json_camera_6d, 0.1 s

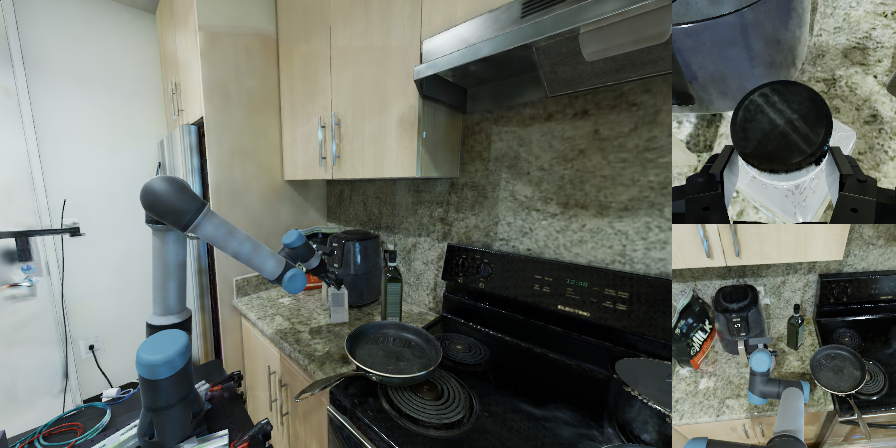R -12 248 1089, 49 69 54, 67 11 -74, 48. Camera 568, -1 -99 -15
{"arm": {"position": [-0.012, 0.248, 1.089], "rotation": [0.563, -0.720, 0.405, 0.666, 0.106, -0.738], "gripper": 0.048}}

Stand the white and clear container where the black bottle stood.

{"arm": {"position": [-0.013, 0.222, 1.084], "rotation": [0.563, -0.720, 0.406, 0.667, 0.106, -0.738], "gripper": 0.008}}
